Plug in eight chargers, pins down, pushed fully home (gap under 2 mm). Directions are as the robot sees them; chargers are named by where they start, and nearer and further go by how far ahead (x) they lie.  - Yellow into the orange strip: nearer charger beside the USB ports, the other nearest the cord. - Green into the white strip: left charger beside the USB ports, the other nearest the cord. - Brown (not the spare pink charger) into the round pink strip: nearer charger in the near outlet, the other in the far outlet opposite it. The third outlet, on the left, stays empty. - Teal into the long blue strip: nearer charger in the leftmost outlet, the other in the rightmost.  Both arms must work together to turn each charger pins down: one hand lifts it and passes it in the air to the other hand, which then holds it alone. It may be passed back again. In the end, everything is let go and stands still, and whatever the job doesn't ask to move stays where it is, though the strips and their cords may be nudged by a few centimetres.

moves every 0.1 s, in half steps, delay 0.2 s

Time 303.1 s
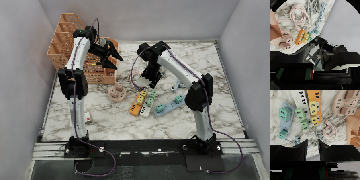C561 R526702376487598486414496551037 L485687397584554497553420527057

done
